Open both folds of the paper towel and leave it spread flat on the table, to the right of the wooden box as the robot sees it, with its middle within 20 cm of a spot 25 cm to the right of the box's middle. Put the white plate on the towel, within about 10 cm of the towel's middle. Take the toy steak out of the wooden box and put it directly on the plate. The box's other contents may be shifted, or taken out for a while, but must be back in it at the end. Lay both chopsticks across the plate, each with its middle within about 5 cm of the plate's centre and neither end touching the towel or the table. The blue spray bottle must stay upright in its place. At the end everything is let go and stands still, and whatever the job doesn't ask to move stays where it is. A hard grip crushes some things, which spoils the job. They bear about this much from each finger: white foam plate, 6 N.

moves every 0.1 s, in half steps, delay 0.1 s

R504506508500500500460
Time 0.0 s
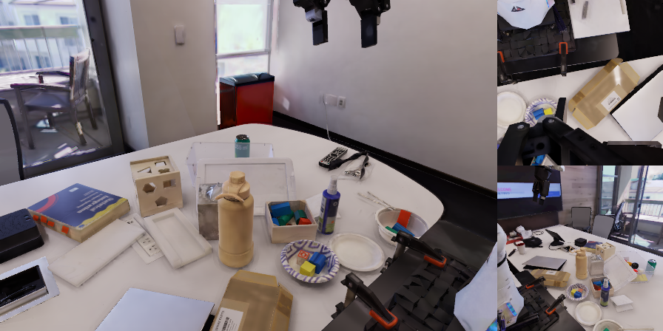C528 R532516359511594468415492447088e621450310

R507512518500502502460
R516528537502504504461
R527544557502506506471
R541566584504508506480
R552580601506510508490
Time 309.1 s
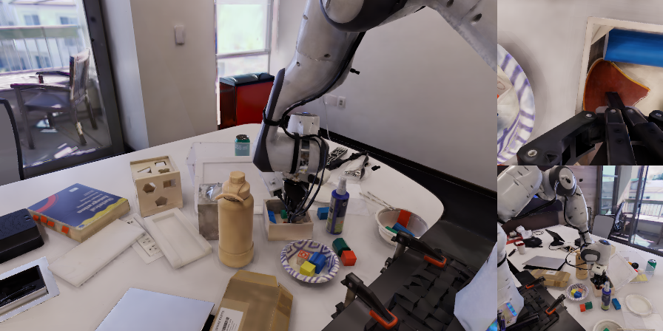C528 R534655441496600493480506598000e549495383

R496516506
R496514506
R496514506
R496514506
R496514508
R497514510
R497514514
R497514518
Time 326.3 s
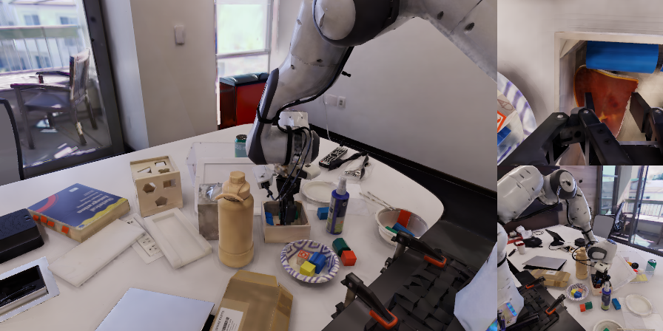C528 R529655441497598480491519598040e547499384

R498514500
R500514500
R500514500
R500514500
R500514500
R500514500
R500514500
R500514500
R500514500
R500514502
R500514504
R500514506
R500514508502500498500
R501514512
R501514514
R501514516504500498500
R501514518
R503514520506500498500
R505514522506500498500
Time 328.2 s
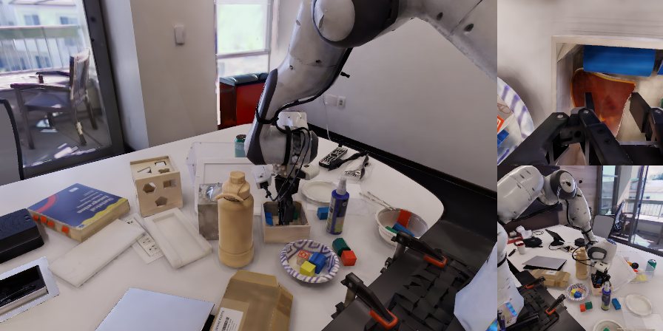C528 R528655441497598481491519598040e547499384

R507514520
R507514520
R507512520
R507512520
R507512520
R507512520
R507512520
R507512520
R507512520
R507512520
R507512520
R507512520
R507512520
R507512520
R507512520
R501500510502500500500
R494488498500500500500
R496474498500498500500
R496460498500494498500
R504438498502486496500
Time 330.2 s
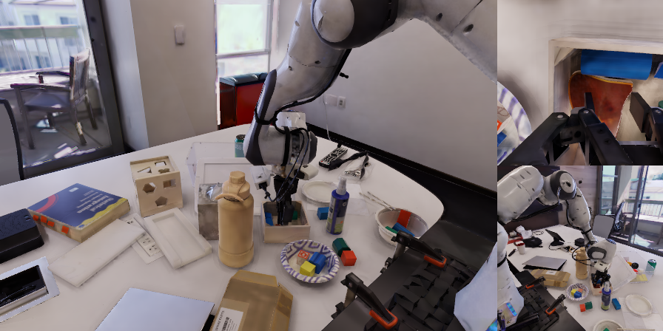C528 R527655442497598482490518598040e546499383

R516416497502476494500
R537406490504458492500
R557402481502444492500
R578418466500430494500
R594434455498418494500
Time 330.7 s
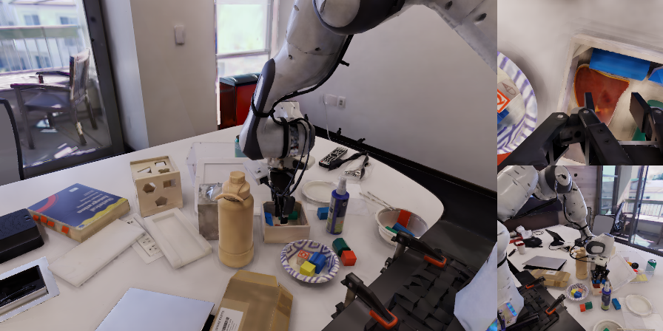C528 R528646440504599485466516593040e546492379

R598452454498418496500
R596462455500420496500
R578468466500436498500
R561468473500450500500
R539468484500470500500
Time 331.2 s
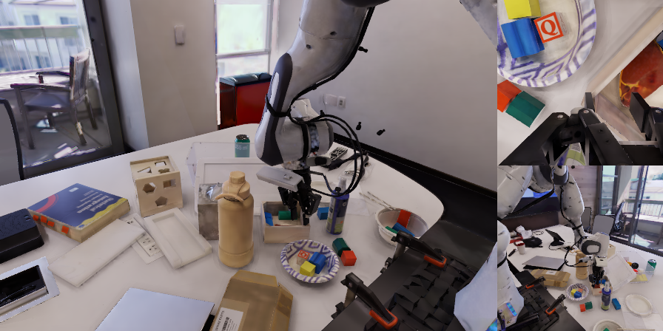C528 R540644434513598487432518571040e549485376

R526468493500482502500
R518470499500490502500
R514470503500494502500
R516472505
R516474505
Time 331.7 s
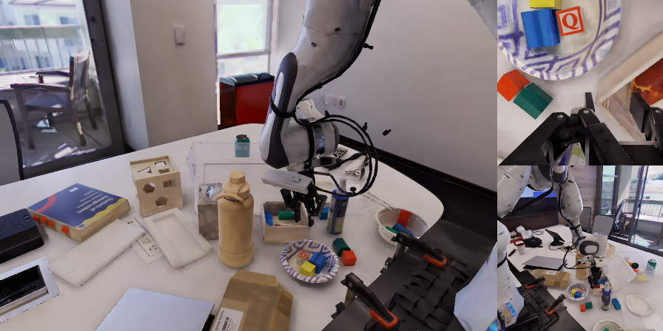C528 R542643432514598488426518564040e550483375

R516476505
R512482503
R508490502
hold
hold
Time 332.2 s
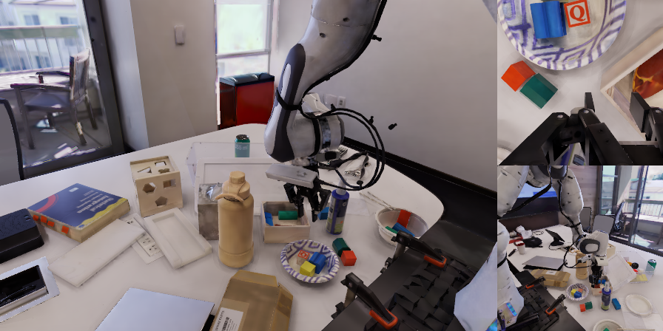C528 R544639432513598488425517563040e552480375

R498506500
R496506500
R496506500
R496506502
R498506502
R498504504
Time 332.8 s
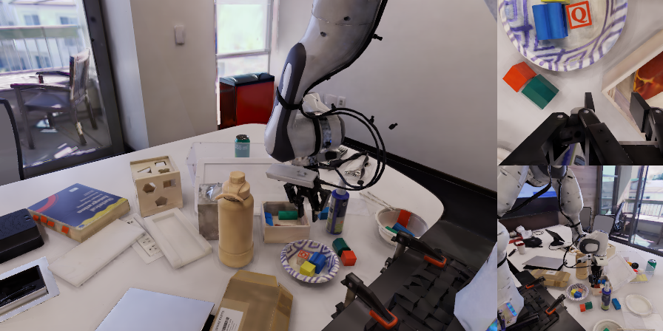C528 R544639432513598488424517563040e552480375

R498504504
R498504504
R500510504
R500516504
R500530504502498498500
R500542502
R500554502
R502562502500498500500
R502560502
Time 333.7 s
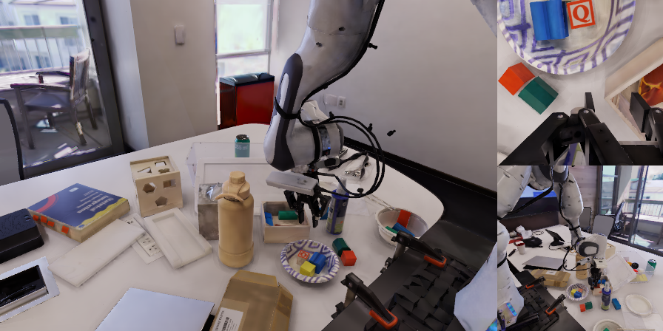C528 R545645431515598489424518562040e550484377

R500554504
R500544506
R498534508
R496528508498502506500
R494524506498502506500
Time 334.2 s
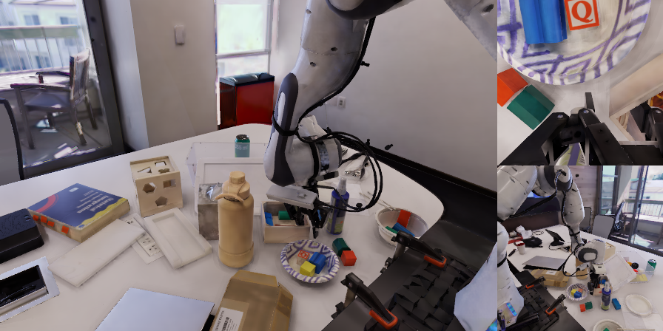C528 R546653430516598489423519561040e548490380

R494522506
R494520506
R494516506
R494514506
R496510506
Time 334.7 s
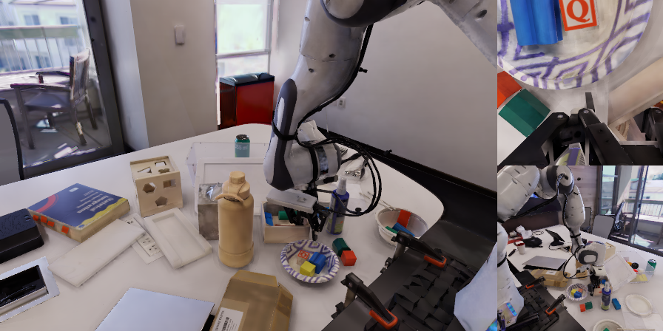C528 R546656431515598489423519561040e548493381

R496508504
R496506504
R496504504
R496504504
R496504504
R498502504
